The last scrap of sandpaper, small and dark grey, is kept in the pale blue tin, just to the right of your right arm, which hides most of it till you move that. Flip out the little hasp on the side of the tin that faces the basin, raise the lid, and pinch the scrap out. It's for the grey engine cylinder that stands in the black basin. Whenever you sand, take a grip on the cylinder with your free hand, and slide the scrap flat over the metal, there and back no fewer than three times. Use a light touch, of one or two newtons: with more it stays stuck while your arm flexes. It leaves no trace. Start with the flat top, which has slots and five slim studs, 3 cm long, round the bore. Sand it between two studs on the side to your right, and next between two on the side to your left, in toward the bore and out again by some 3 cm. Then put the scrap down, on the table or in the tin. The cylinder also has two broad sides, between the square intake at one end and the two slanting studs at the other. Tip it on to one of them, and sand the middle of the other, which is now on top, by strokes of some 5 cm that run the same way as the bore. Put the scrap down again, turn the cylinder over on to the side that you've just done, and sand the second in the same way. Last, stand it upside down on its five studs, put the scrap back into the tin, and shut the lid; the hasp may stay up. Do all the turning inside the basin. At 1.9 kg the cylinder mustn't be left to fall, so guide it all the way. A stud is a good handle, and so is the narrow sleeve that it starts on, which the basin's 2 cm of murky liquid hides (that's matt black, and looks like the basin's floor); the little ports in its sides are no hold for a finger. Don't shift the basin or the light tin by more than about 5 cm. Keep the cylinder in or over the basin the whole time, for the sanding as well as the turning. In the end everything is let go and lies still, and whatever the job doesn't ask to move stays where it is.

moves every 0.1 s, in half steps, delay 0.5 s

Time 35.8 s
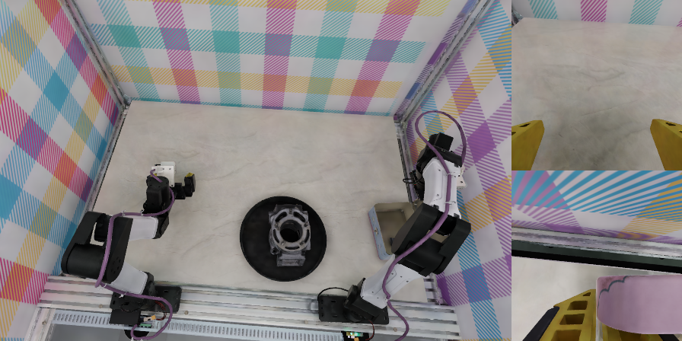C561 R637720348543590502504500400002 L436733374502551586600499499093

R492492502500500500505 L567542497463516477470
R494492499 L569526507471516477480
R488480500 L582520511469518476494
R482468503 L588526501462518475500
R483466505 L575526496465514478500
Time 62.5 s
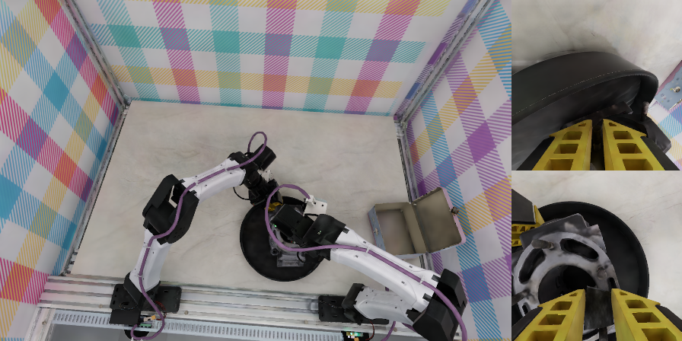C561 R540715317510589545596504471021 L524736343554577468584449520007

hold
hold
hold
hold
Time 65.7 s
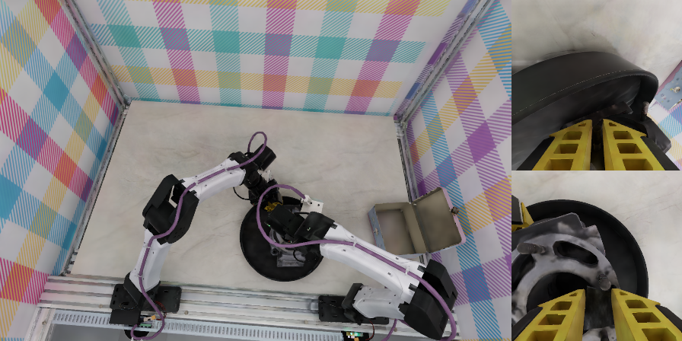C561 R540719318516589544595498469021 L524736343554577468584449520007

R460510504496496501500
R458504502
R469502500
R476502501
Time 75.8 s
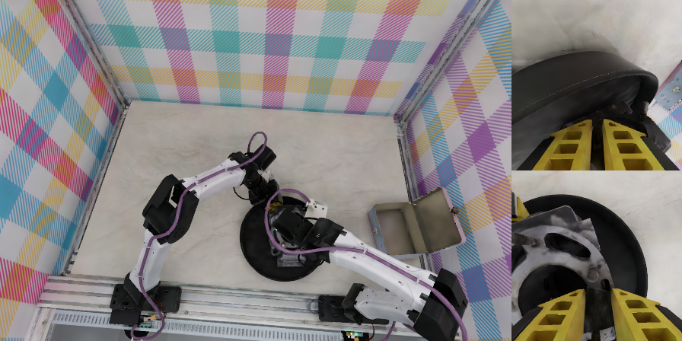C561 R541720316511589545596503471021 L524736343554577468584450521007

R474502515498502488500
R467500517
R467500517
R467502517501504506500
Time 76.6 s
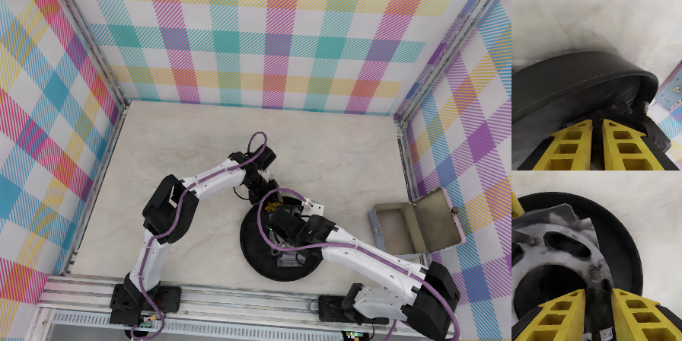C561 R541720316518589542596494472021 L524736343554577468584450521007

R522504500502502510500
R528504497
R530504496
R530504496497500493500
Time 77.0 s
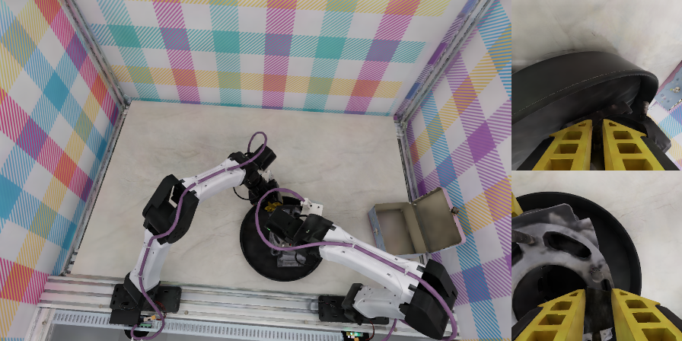C561 R541720316519589542596493472021 L524736343554577468584450521007

R520504500496500489500
R509504502495500487500
R495504507495502487500
R482502512496502489500
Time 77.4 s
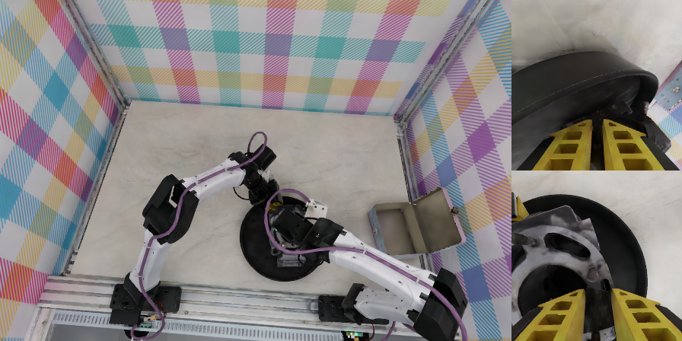C561 R541720316511589545596503471021 L524736343554577468584450521007

R474502515496502491500
R467500517
R467502517
R465502517503504506500
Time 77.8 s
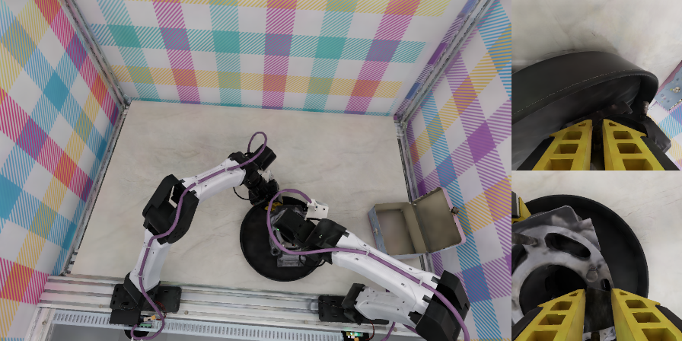C561 R541720316510589544596504471021 L524736343554577468584450521007

R476502515503504507500
R486502511504504509500
R500504508502504510500
R513504504502502510500
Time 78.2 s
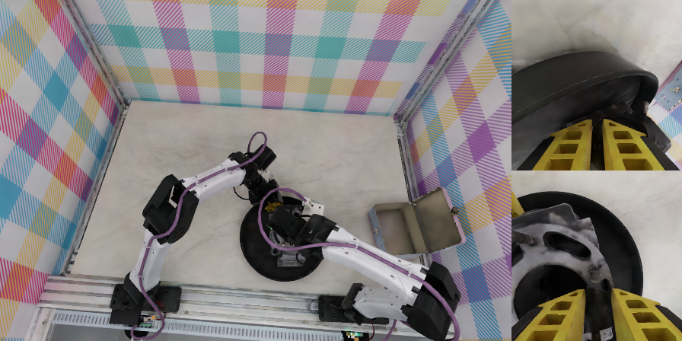C561 R541720316517589542596495472021 L524736343554577468584450521007

R522504500502502510500
R528504497499502506500
R530504496
R530504496497500493500
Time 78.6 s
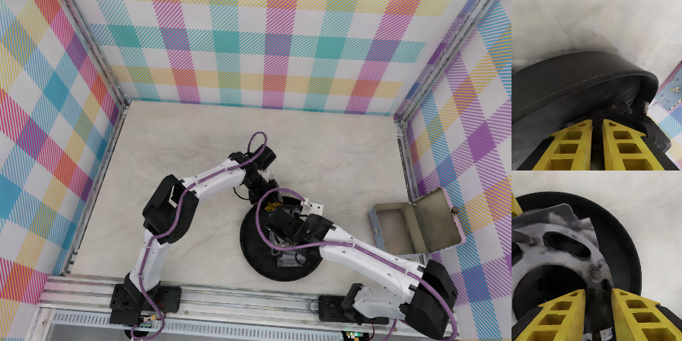C561 R541720316519589542596493471021 L524736343554577468584450521007

R518504500496500489500
R509504502496500489500
R499502506496500489500
R492502510496502489500
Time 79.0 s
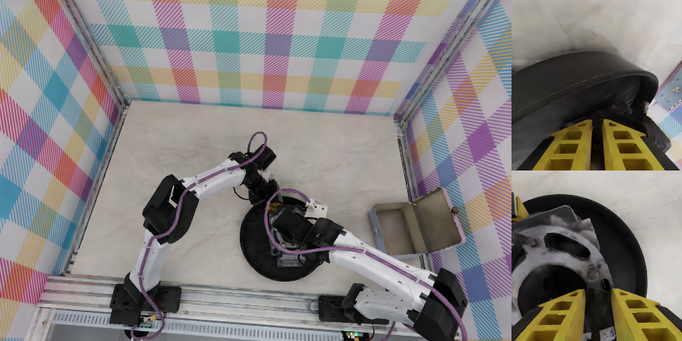C561 R541720316511589544595503470021 L524736343554577468584450521007

R486502511498502488500
R484502511498502492500
R480500514
R474500515
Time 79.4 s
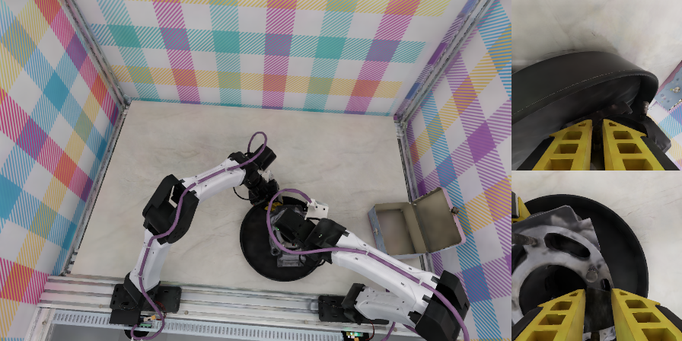C561 R541720316510589544596504471021 L524736343554577468584450521007

R469500516
R469500516
R467502517503502506500
R465502517503502507500
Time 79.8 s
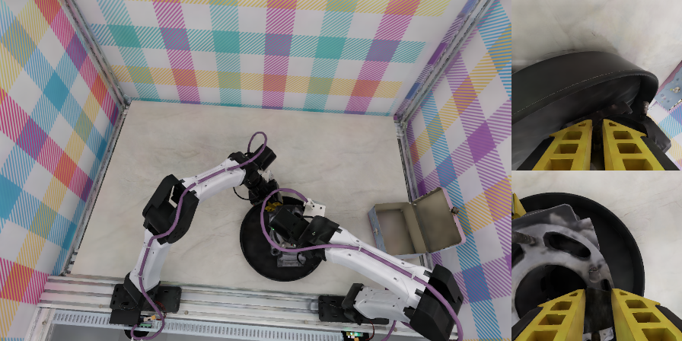C561 R541720316515589543596498471021 L524736343554577468584450521007

R465502517502502510500
R465500517502504510500
R467500517502504510500
R467500517502504510500
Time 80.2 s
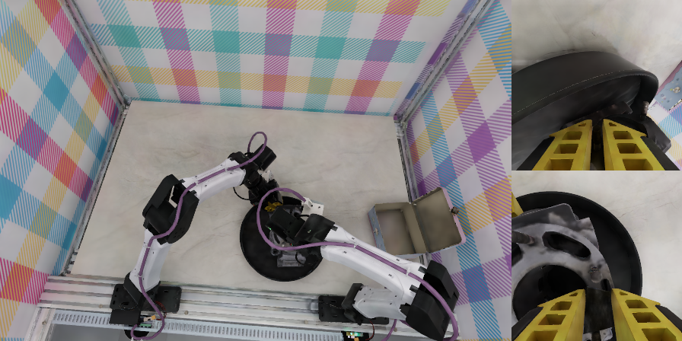C561 R541720316518589542596494471021 L524736343554577468584450521007

R467500517502502512500
R467500517502502512500
R467500517504502511500
R467500517504502511500
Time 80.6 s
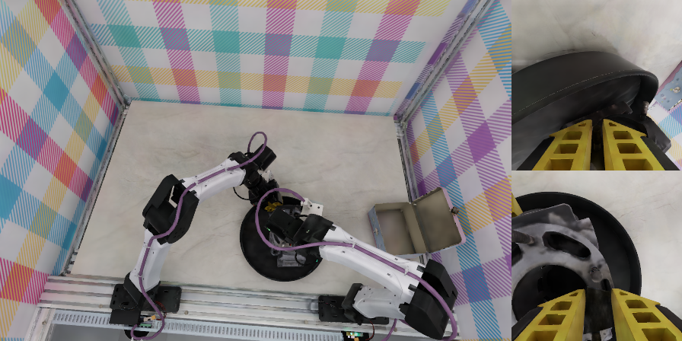C561 R541720316519589542596493471021 L524736343554577468584450521007

R467500517505502513500
R467500517505502513500
R467500517505502513500
R467500517505502513500
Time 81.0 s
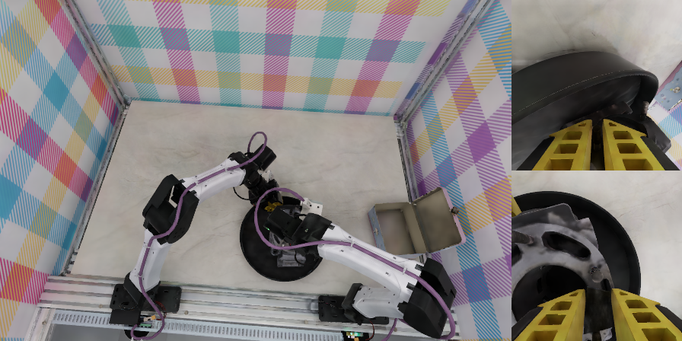C561 R541720316520589541595492471021 L524736343554577468584450521007

R467500517505502513500
R467500517505502513500
R467500517505502513500
R467500517505502513500
R467500517505500513500
R486500511505500513500
R505500507505500513500
R519500502505500513500
R528502499505500513500
R530502496501500506500
R534502495
R516500501499498494500
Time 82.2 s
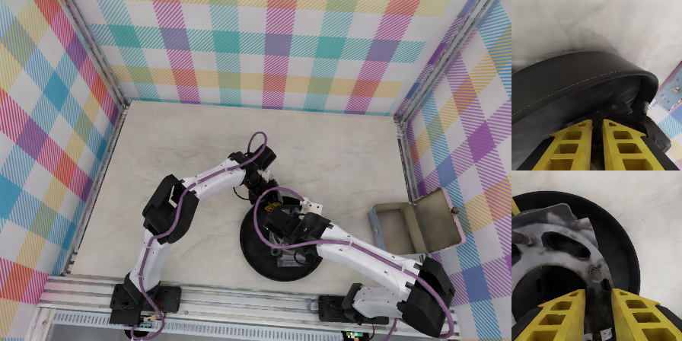C561 R541720316521589541595491471021 L524736343554577468584450521007

R502500508500498492500
R486500513500500490500
R473498518500500490500
R469498518
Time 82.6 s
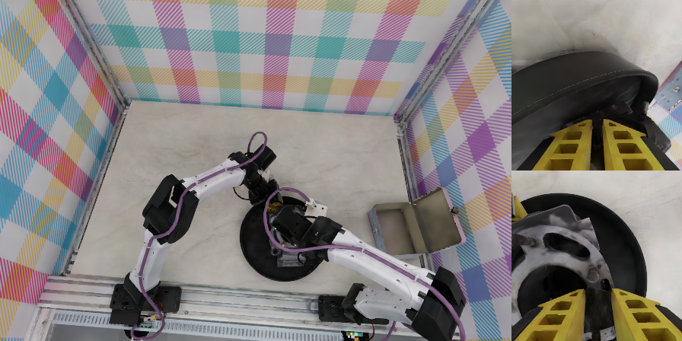C561 R541720316512590543595502470021 L524736343554577468584450521007

R463498521
R463498521506502509500
R463498521507502513500
R480500514507502515500
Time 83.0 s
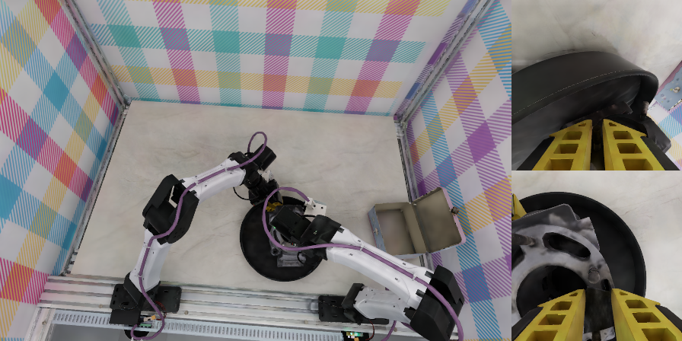C561 R541720316515590541596498470021 L524736343554577468584450521007

R496500509509502515500
R513502504509502515500
R528502499507502513500
R534502495504502509500
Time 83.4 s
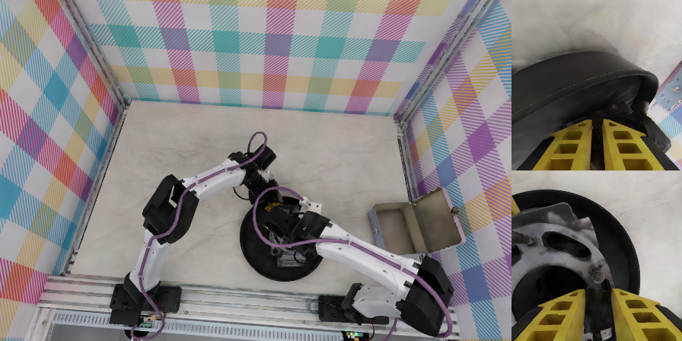C561 R541720316521589540595490471021 L524736343554577468584450521007

R538502495
R518500500
R502500508498498490500
R486500513498498488500
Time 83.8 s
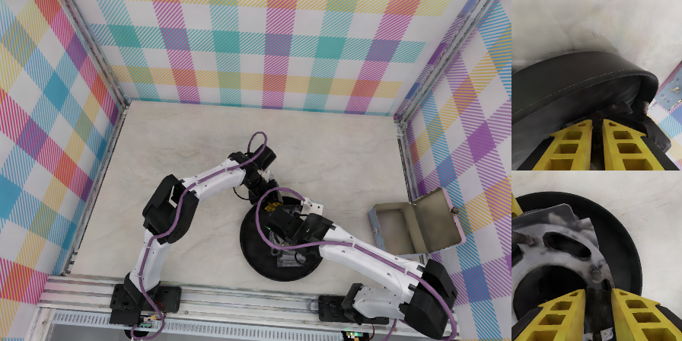C561 R541720316517589542595495471021 L524736343554577468584450521007

R475500517500500490500
R469498518
R463498519
R463498521505502507500
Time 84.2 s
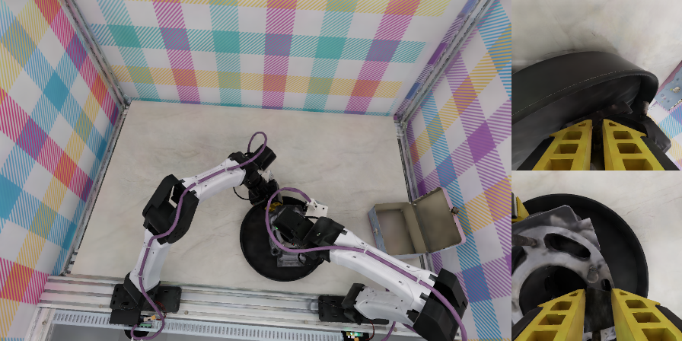C561 R541720316511590543595503470021 L524736343554577468584450521007

R463498521506502511500
R480500514507502513500
R496500509507500515500
R513502504507500515500
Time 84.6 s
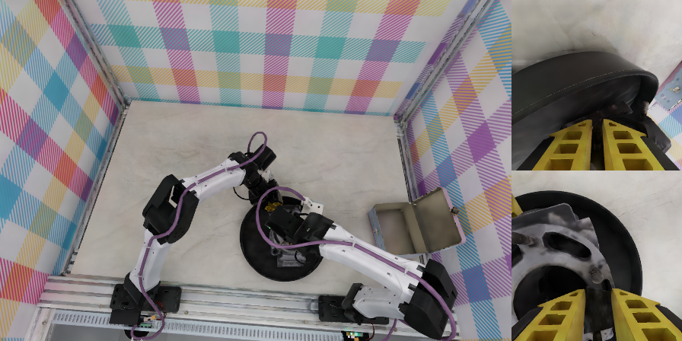C561 R541720316519589541595493471021 L524736343554577468584450521007

R530502498507500515500
R534502495504500509500
R538502495
R518502500499498494500
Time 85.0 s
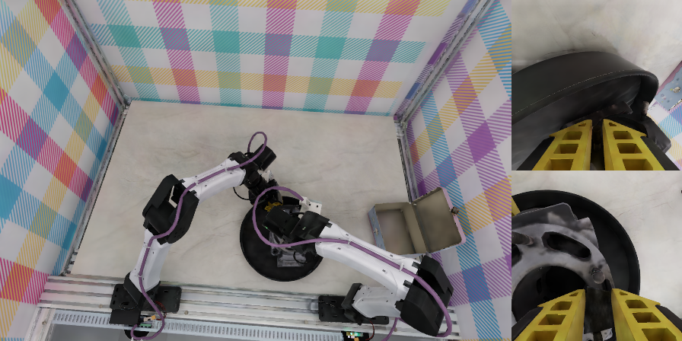C561 R541720316521589540595490471021 L524736343554577468584450521007

R502500508498498490500
R488500512498500488500
R475498517500500488500
R469498518503500493500
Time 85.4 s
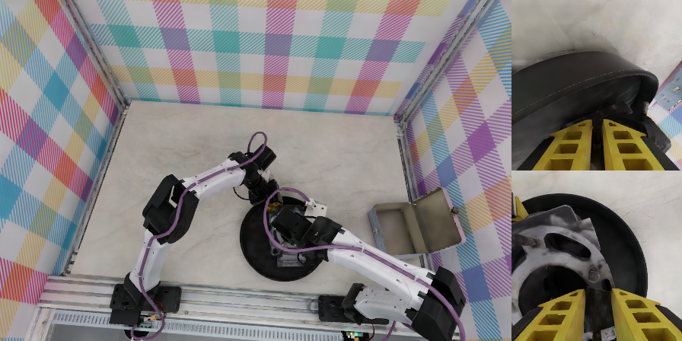C561 R541720316512589543595502470021 L524736343554577468584450521007

R463498519
R465498521506502509500
R465498521506502511500
R480500514507502513500
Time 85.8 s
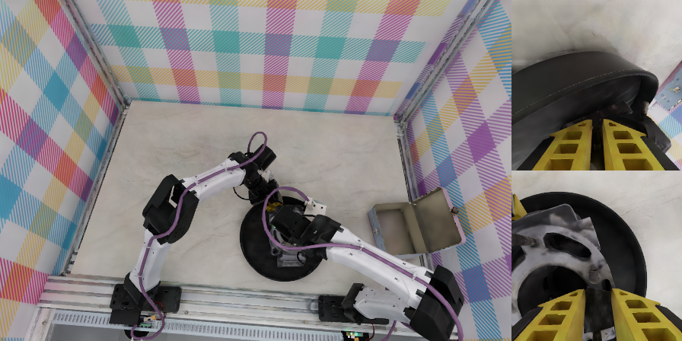C561 R541720316514590541595498470021 L524736343554577468584450521007

R498500509507502513500
R513502504507502515500
R530502498507502513500
R534502495504500509500
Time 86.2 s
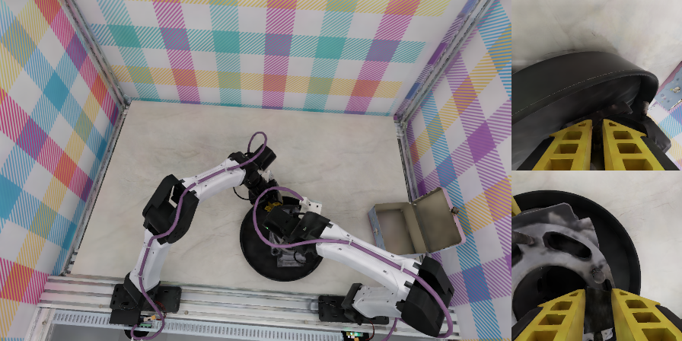C561 R541720316521589540595491471021 L524736343554577468584450521007

R538502495
R520502500
R503500507498498490500
R488500511498500488500
R475498517500500488500
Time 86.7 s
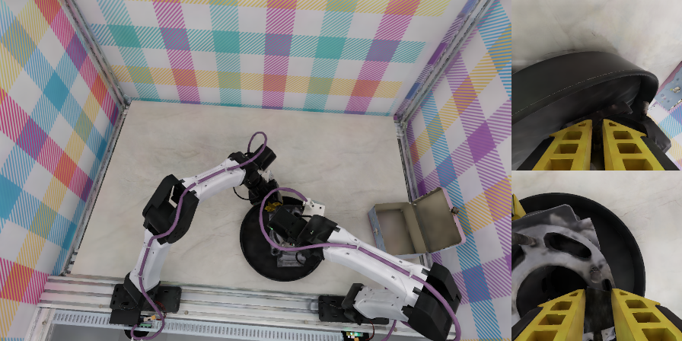C561 R541720316514589543595499470021 L524736343554577468584450521007

R471498518501500494500
R465498519
R465498521505502507500
R465498521508502511500
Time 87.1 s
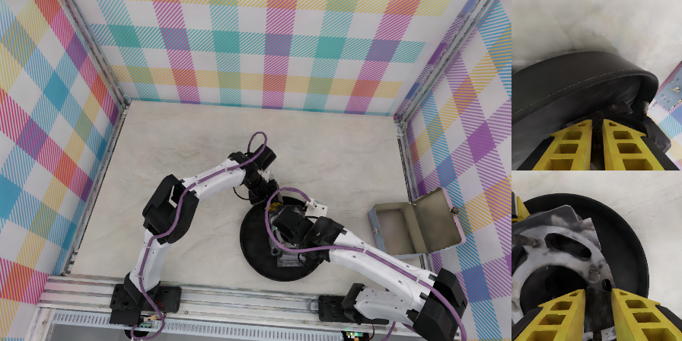C561 R541720316512590543595502470021 L524736343554577468584450521007

R482498514509502513500
R498500509509502515500
R515502503509502513500
R530502498507500513500
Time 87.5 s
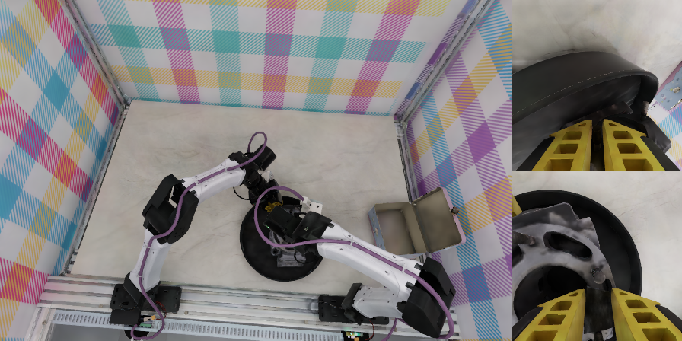C561 R540720316520590540595492471021 L524736343554577468584450521007

R536502495503500507500
R539502492
R522502500499500494500
R509500504498498490500
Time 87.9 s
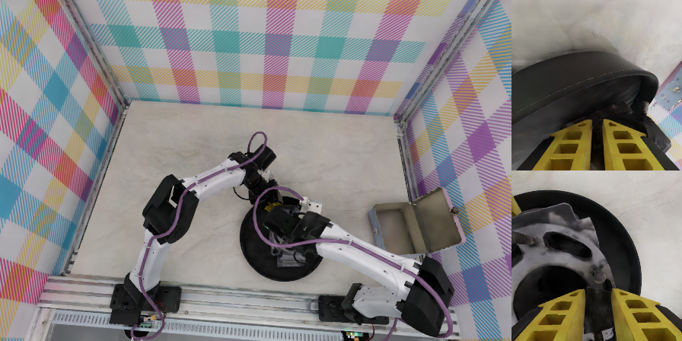C561 R540720316519589541595493471021 L524736343554577468584450521007

R503500507498500488500
R496500511498500488500
R492500512500500490500
R486498513503500493500
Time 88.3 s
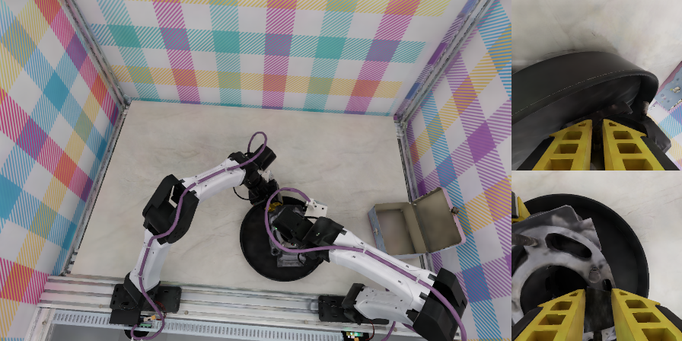C561 R541720316511589544595503470021 L524736343554577468584450521007

R480498514
R480498514
R475498517
R469498518505502505500
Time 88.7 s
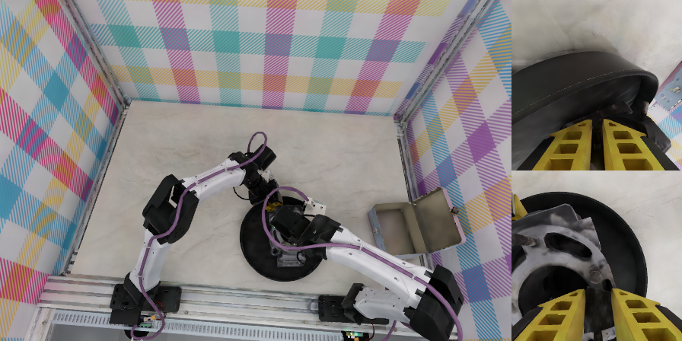C561 R541720316514590541595499470021 L524736343554577468584450521007

R465498519503502507500
R465498519506502509500
R465498521507502513500
R465498521507500513500
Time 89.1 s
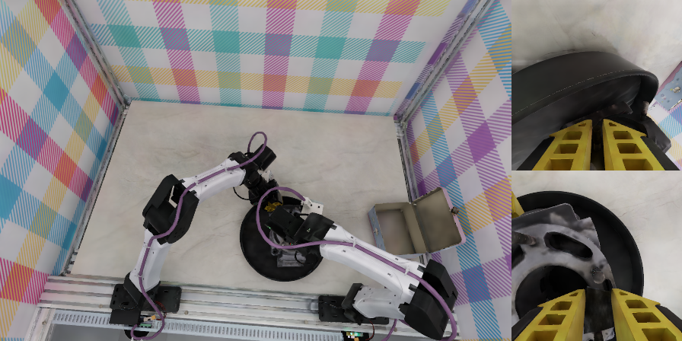C561 R540720316518589541595494471021 L524736343554577468584450521007

R465498521507500515500
R465498521507500515500
R465498521507500515500
R465498521507500515500
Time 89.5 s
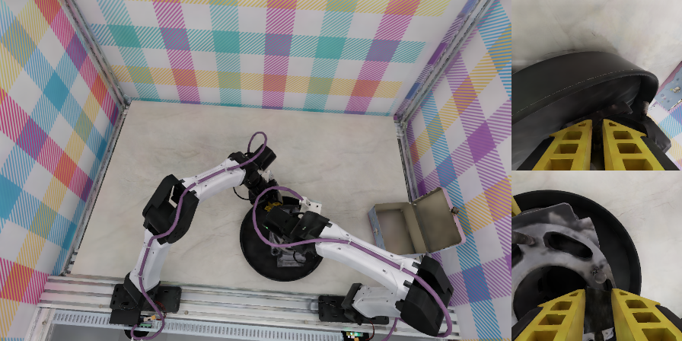C561 R540720316521589540595491471021 L524736343554577468584450521007

R465498521507500515500
R465498521507500515500
R465498521507500515500
R465498521507500515500
R465498521507500515500
R465498521507500515500
R465498521507500515500
R465498521507500515500
R480494514506500511500
R492492510504500511500
R501490506504500509500
R507488503503500507500
R512488500503500507500
R516476501505500505500
R521464504507500505500
R525466505506502499500
R527470505507502497500
R527474505507502495500
R527476505507502495500
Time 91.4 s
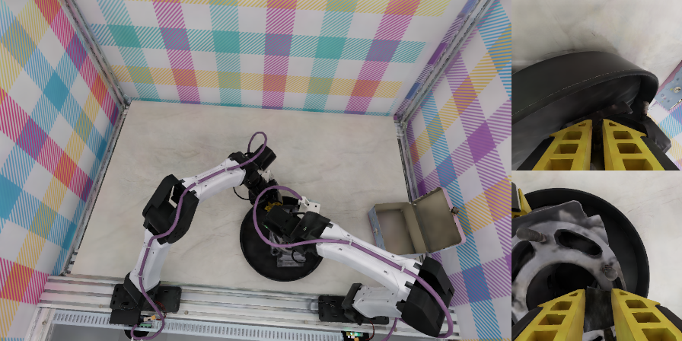C561 R538720316516590540596496471021 L524736343554577468584450520007

R527474505507502495500
R527476505507502495500
R527478505505502493500
R525484505504500491500
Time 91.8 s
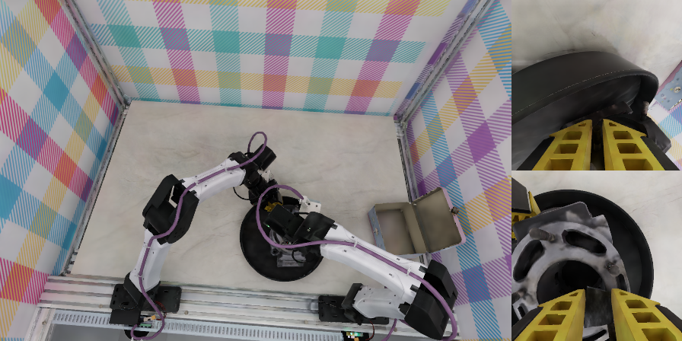C561 R537719316512591540596500471021 L524736343554577468584450520007

R519492504502500491500
R513496504502500491500
R509498502
R503498504
hold
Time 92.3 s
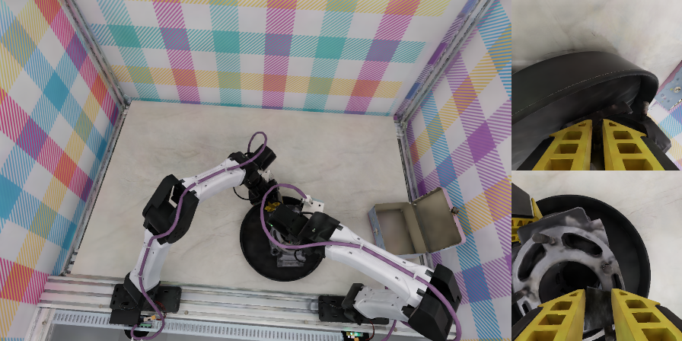C561 R538716317511590542595502470021 L524736343554577468584450520007

hold
hold
hold
hold
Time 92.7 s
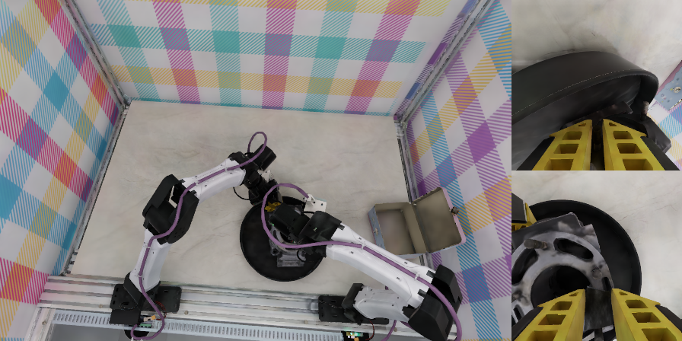C561 R541716317515589542596498470021 L524736343554577468584450520007

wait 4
R500512500
R502522500
R502526500
R504532497
R504532497
R502530500
R490526502
R481526506
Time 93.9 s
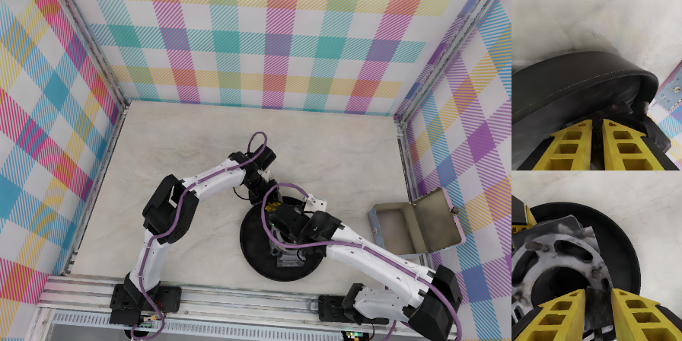C561 R541715317515589543595498470021 L524736343554577468584450520007

R474524505
R473516507
R473506505
R475500507503502507500
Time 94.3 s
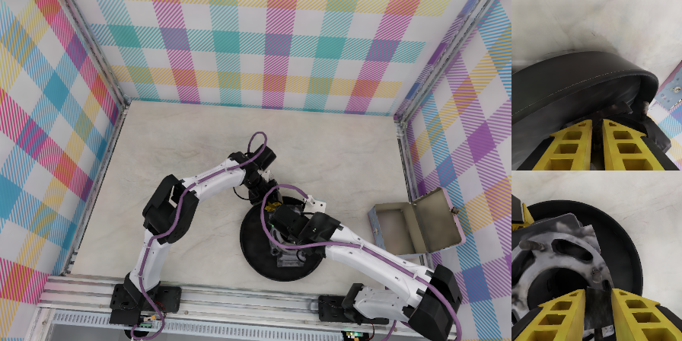C561 R540717317515589543595498470021 L524736343554577468584450520007

R492502500503502507500
R507504495503502506500
R524506487503502506500
R539506482
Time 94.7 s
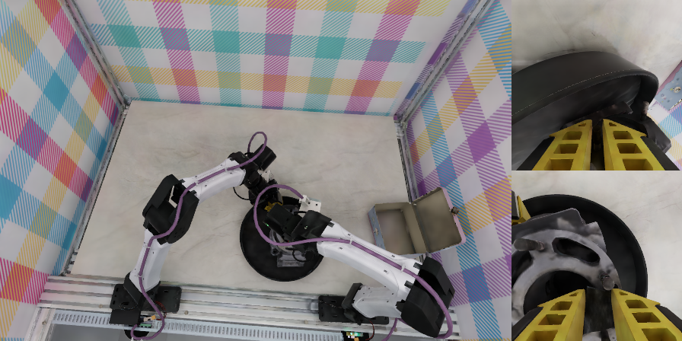C561 R539720318518589541595495471021 L524736343554577468584450520007

R545508481
R542508484
R515510493
R490510500
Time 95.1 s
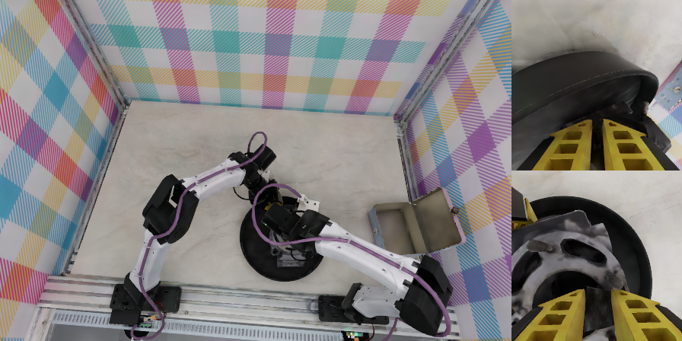C561 R538720318517589542596496471021 L524736343554577468584450520007

R472510503
R459508508
R457502510
R461500508
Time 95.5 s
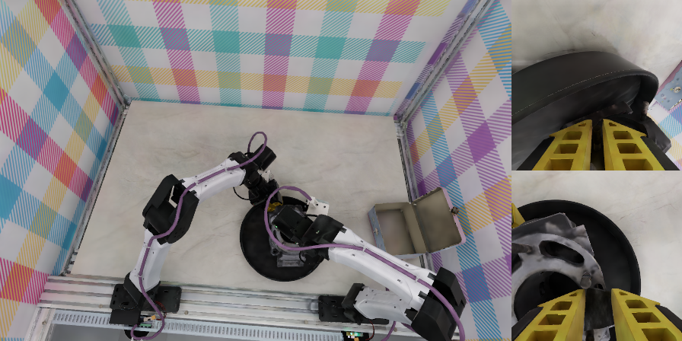C561 R543719317515589544595499469021 L524736343554577468584450520007

R473502505
R478502502
R495504497
R509504492
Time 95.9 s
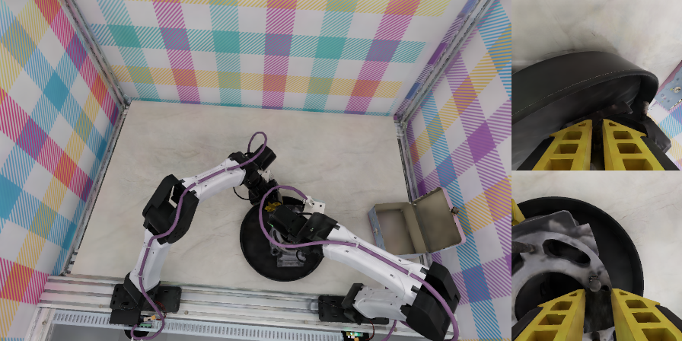C561 R540720318517589542595496470021 L524736343554577468584450520007

R524506487
R540506484
R545508481
R544508483
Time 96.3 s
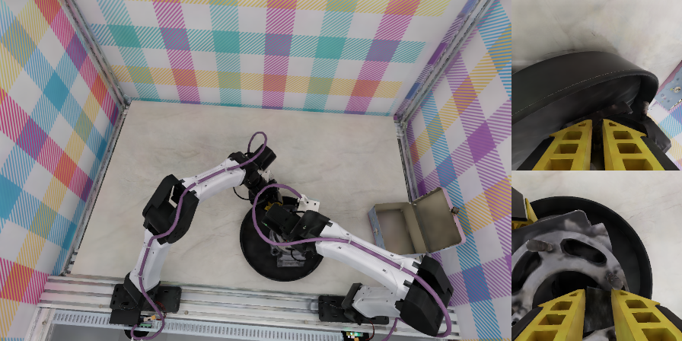C561 R538720319517589542596496471021 L524736343554577468584450520007

R515510491
R491510498
R472510503
R461510508
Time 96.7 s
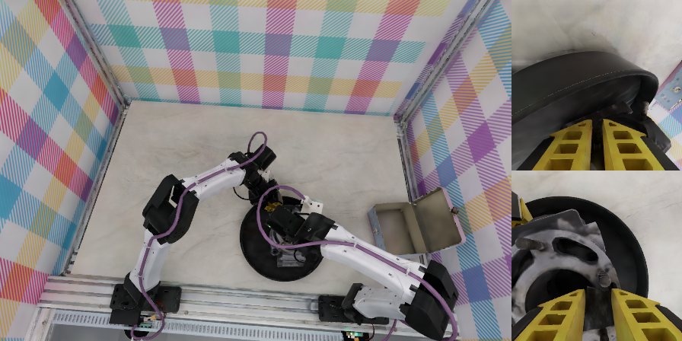C561 R540720317516589543595498470021 L524736343554577468584450520007

R455502511
R461500508
R473500505
R480502502
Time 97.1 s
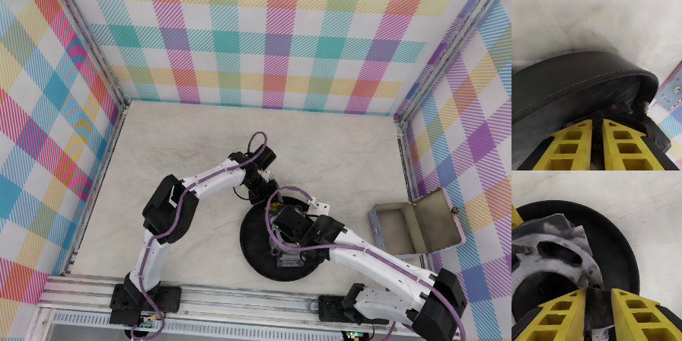C561 R543719317516589543595498469021 L524736343554577468584450520007

R495504497
R509506492
R524506487
R539508482
